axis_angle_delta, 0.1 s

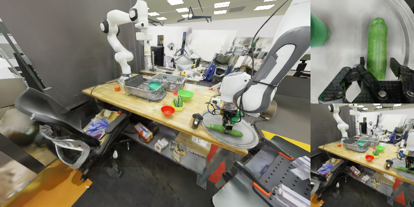R 346 -57 31, -21 -17 -96, -62 78 0, 53. Camera 200 522 468, 75 -39 -54, -45 -89 2

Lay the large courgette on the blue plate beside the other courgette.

position: 0.3 -0.2 -0.5; rotation: -0.88 0.48 0.02 0.5; gripper: 1.2
